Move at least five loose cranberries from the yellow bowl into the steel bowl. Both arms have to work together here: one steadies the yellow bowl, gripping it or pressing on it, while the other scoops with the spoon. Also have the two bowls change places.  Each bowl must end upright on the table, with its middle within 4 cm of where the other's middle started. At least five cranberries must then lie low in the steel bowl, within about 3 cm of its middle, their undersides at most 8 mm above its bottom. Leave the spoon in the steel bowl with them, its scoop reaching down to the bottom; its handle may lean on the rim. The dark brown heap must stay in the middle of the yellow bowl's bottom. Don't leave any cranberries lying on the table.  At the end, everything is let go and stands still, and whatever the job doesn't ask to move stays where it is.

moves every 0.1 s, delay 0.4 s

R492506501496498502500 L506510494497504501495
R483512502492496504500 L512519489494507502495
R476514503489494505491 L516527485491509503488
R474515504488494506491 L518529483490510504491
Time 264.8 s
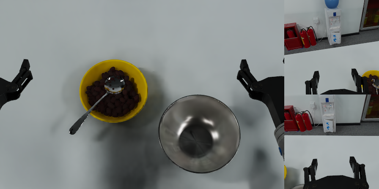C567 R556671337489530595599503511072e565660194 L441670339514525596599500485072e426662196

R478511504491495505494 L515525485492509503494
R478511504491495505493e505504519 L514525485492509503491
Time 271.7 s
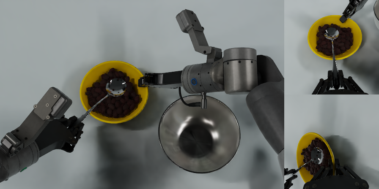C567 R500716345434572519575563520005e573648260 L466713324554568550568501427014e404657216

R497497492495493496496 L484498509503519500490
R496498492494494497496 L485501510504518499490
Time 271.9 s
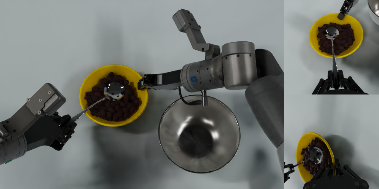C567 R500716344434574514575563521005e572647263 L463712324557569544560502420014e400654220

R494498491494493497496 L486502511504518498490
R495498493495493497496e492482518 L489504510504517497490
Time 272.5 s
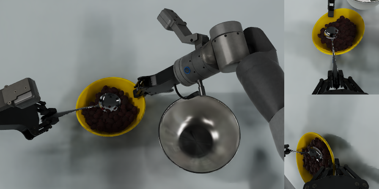C567 R497715338437578495575562522004e569639272 L455713328572566522524506403014e395649236

R498499498e502493505 L508498494502504498490e492492502
R498499498e502492506 L506497491502503500490
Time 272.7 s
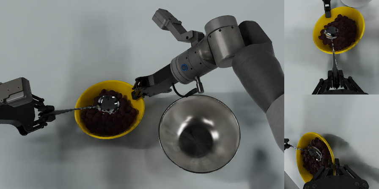C567 R497715338439579492576561523004e568636274 L454714329576563517515508401014e396648240

L508495491
L508495490501502499490
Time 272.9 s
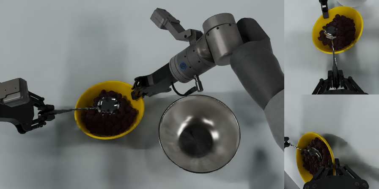C567 R497715338439579492576561523004e568636275 L456714329578561515512509401014e396647242

R498500499 L508494490
L508494490e491493495
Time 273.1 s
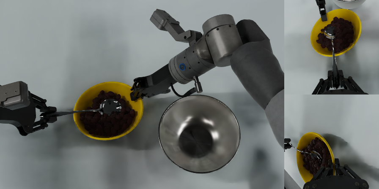C567 R497715337439579491576561523004e568635276 L456714327578561514510510401014e395646242

Re502490506 L507495491500501498490e491492496
Re502489507 L504496493498501498490
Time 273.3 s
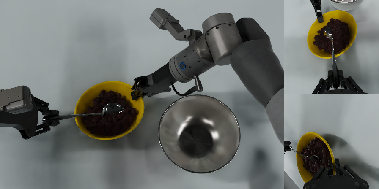C567 R497715337440579491576561524004e569634276 L458713325578561514509510401014e394646240

R504500502 L503495496497501497490
L499494501497500496490
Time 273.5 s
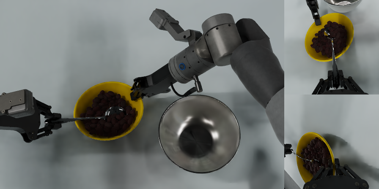C567 R496715337439578491575562523004e569634276 L459712322579560514509510401014e392645239

L497494505496499495490
L494493509496499495490
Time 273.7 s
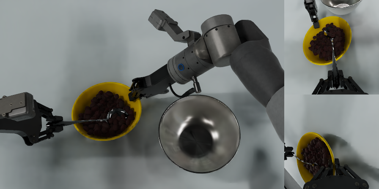C567 R496715337439579491575561524004e569633277 L460712321579559512509508401014e392645239

Re501491506 L492492512495499495490e501493518
Re501490506 L492491514496499496490e500491520
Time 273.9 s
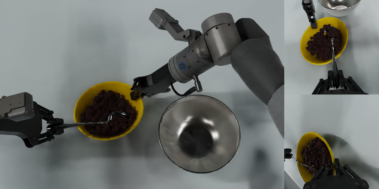C567 R496715337439579491576561524004e569632277 L460712320581558510509505401014e392645239

R503502500 L491494511497501498490
L494494509497501498490
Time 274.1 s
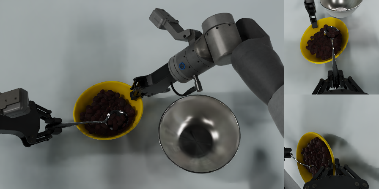C567 R496715337439579491575561523004e570631278 L459711321582556508510500400014e393644242

L497494509498501497490
L498494508499500498490e499492512
